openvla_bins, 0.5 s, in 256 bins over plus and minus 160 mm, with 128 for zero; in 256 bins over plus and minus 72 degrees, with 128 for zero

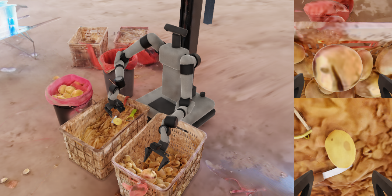R -217 110 1784, 9 81 57, -75 44 -50, 71. L 26 349 1357, -50 85 -15, -80 -38 47, 89. Base. Camera 1364, 0 -83 -56

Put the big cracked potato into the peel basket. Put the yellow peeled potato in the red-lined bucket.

129 133 131 128 128 128 203 128 132 131 128 128 128 252 128 128 128
